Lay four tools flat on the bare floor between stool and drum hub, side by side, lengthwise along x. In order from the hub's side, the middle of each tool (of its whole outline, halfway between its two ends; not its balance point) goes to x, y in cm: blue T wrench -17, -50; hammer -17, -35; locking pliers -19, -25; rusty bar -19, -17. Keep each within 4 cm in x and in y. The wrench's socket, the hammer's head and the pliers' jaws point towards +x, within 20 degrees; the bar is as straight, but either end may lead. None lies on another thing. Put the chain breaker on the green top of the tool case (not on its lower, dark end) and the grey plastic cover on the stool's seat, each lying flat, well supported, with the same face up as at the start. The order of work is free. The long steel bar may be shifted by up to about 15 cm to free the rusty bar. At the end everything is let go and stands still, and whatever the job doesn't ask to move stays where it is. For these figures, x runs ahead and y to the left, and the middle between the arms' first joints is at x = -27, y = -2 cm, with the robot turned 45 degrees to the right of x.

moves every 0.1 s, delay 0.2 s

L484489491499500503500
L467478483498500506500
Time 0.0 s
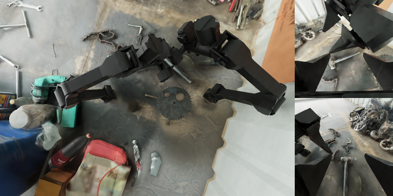C587 R522644318441565549565502576086 L518646300568565534542503409088

L458470478497500507500
L457471480497499507500
L474484489498499505500
L490496498
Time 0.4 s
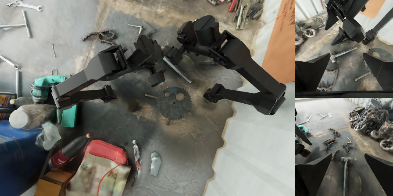C587 R522644318441565549565502576086 L507637293564571530540503408088

L499502502
L499501502
hold
hold
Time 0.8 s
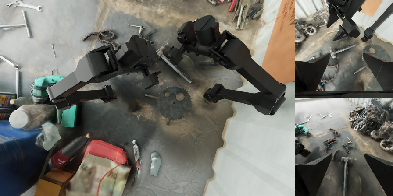C587 R522644318441565549565502576086 L503634291562573529540503408088

hold
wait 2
L499499495500502500500
L498498491500503500500
L498497490500503499500
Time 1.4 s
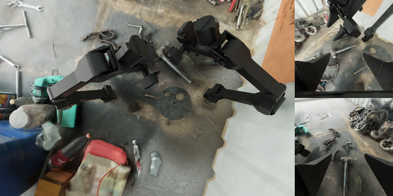C587 R522644318441565549565502576086 L502634291562573530540503408088

L498497491500503499500
L498499492500503500500
L498499492
L498498493500502500500
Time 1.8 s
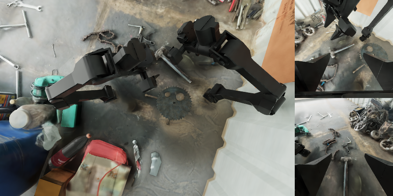C587 R522644318441565549565502576086 L502633288563572527537503407088

L499498494500502500500
L499498495500502500500
L499498495500502500500
L498498495
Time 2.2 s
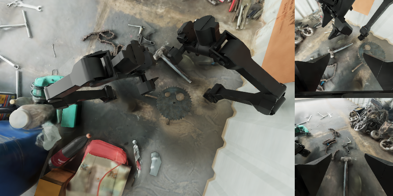C587 R522644318441565549565502576086 L501633285564573526534503406088

L499499495500502500500
L499499495
L499499495500502500500
L499499495
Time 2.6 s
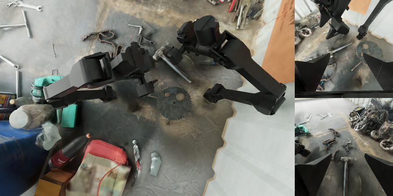C587 R522644318441565549565502576086 L501632283564573524532503405088

L499499496500502500500
L499499495
L499498495500502499500
L499498495
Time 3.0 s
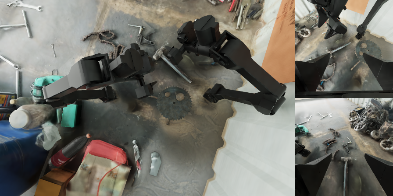C587 R522644318441565549565502576086 L500632281565573522529503404088

L499499497
hold
hold
hold
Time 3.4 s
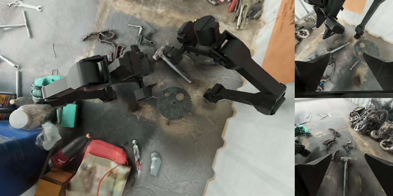C587 R522644318441565549565502576086 L500632279566572521527503404088

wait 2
L503500498501502501500
L512502491501508503500
L523504481502516505500
L534507469503523506500
L541510455503530507500
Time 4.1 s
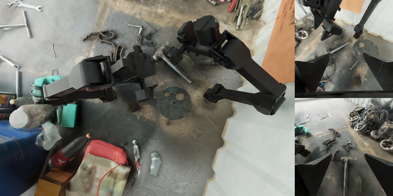C587 R522644318441565549565502576086 L503632277565574518521505402088

L545516441504536509500
L545521428505540509500
L541527415506544508500
L533533403505546508500
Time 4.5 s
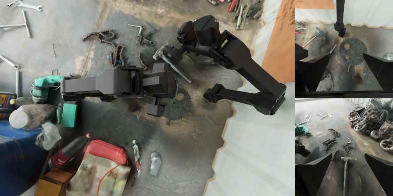C587 R522644318441565549565502576086 L519637257559581493477509403088

L522538394505548507500
L508543389504548506500
L494547389503547505500
L480549393503545505500
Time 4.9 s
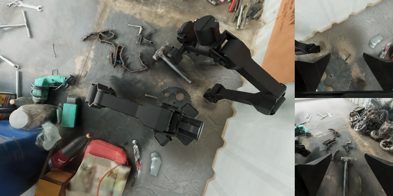C587 R522644318441565549565502576086 L531652217536587467422509438088

L469549402502542504500
L462548414501538504500
L459543428500533503500
L461537443500527503500
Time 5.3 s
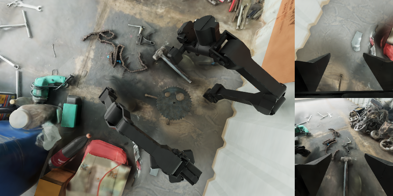C587 R522644318441565549565502576086 L521673176505590457400503495088

L469528460500520502500
L481516478500512501500
L492506491500504500500
L499501498
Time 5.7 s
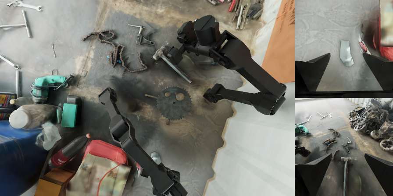C587 R522644318441565549565502576086 L507687155487590458404499529088

hold
hold
hold
hold
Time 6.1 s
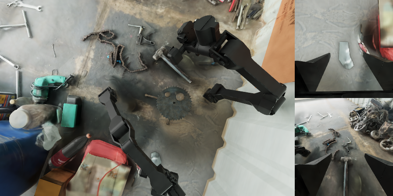C587 R522644318441565549565502576086 L506688154486590458405499531088

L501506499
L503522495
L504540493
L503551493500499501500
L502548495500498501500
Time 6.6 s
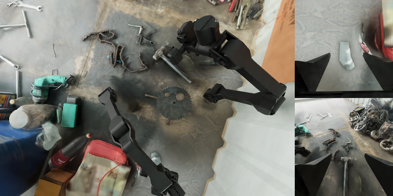C587 R522644318441565549565502576086 L507693153486590458405500531088

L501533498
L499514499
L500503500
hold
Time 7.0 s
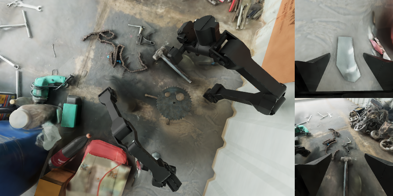C587 R522644318441565549565502576086 L507709152486590458404499529088

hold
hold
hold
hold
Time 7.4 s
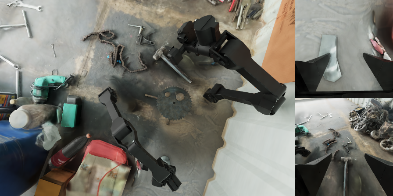C587 R522644318441565549565502576086 L507709152486590458404499529088

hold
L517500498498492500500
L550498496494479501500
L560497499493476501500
